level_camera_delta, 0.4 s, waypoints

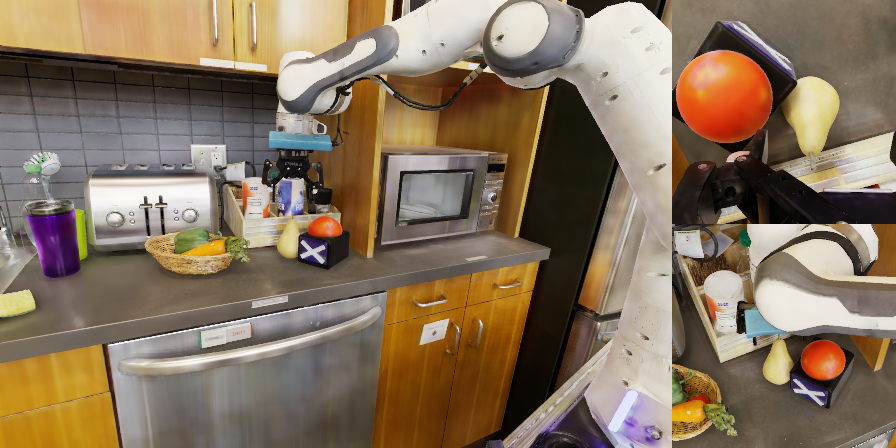R -101 213 884, -2 100 3, -99 -2 -14, 87. Camera 367, 1 29 96, 100 -5 0

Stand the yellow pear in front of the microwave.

R500505508501501498500
